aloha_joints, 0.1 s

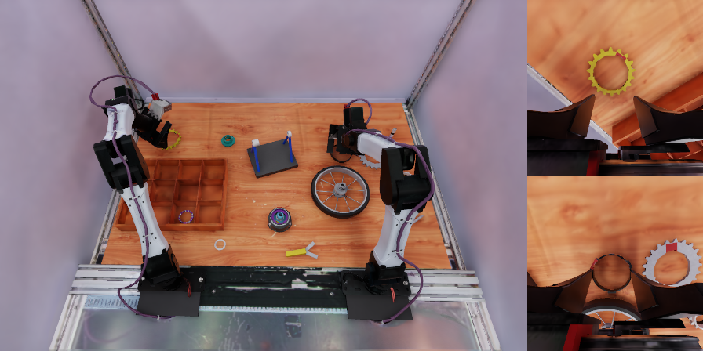R joints 7 115 75 -13 7 9, 475 -258 31, 61 -4 -79, -8 -100 -1, 80. L joints 20 140 125 -58 24 53, 506 440 45, 38 -30 -87, -59 -80 2, 81. Camera -181 8 936, 51 3 -86, 2 -100 -2
[0.344, 2.444, 2.187, -1.019, 0.421, 0.916, 0.91, 0.128, 2.000, 1.314, -0.228, 0.120, 0.160, 0.90]

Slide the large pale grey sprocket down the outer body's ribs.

[0.344, 2.444, 2.187, -1.019, 0.421, 0.916, 0.91, 0.139, 2.005, 1.318, -0.223, 0.138, 0.168, 0.45]
